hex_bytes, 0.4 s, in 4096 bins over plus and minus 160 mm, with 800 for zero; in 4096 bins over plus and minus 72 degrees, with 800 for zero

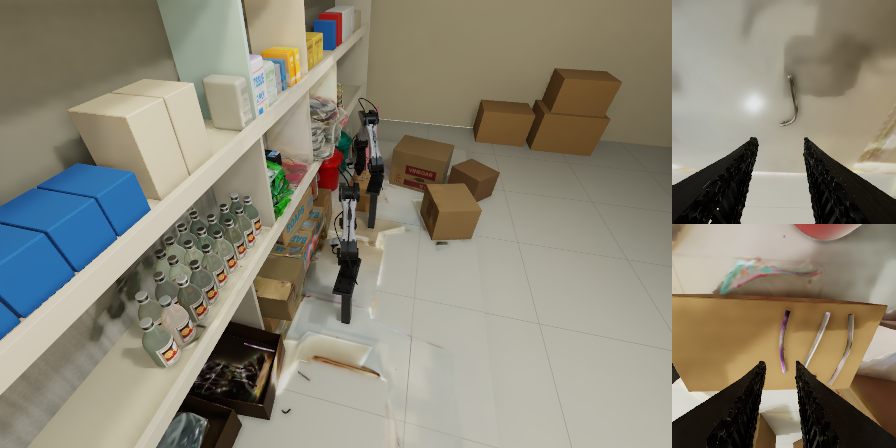R 165 1167 1975, -1 100 6, 23 -6 97, 34. L 64 1273 1271, 0 100 2, 19 -2 98, 50. Camera 1370, 0 64 77, 100 0 0

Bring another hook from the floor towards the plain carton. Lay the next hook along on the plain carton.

7B02BF8318327E27FB8B09354273CC8307FA6DD760
